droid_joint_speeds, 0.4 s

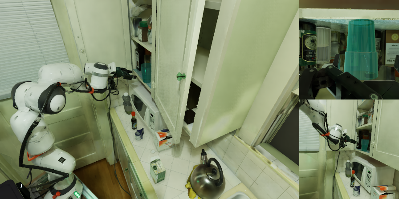R joints 13 -2 3 -114 -87 141 102, 703 91 447, 85 -41 -34, 44 90 1, 88. Camera -77 -654 1006, 64 49 -59, 61 -79 1

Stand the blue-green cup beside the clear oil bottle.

[-0.03, 0.00, 0.04, 0.00, -0.02, -0.01, 0.03, 0.01]
